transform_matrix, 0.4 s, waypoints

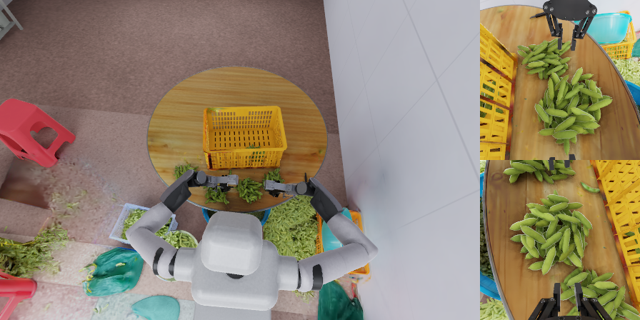R 454 -136 82, 30 57 -77, 95 -7 31, 18. L 455 67 84, 30 -57 -77, -95 -7 -31, 18. Camera -107 -1 1309, 51 2 -86, 9 -100 2
right matrix: -0.124 0.947 0.295 0.454 0.817 -0.072 0.572 -0.136 0.563 0.312 -0.765 0.082; gripper: 0.018
left matrix: -0.122 -0.946 0.299 0.455 -0.820 -0.073 -0.567 0.067 0.559 -0.315 -0.767 0.084; gripper: 0.018

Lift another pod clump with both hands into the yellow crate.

right matrix: -0.123 0.948 0.294 0.451 0.817 -0.072 0.572 -0.132 0.563 0.311 -0.766 0.080
left matrix: -0.122 -0.947 0.296 0.452 -0.820 -0.072 -0.568 0.069 0.560 -0.312 -0.768 0.083
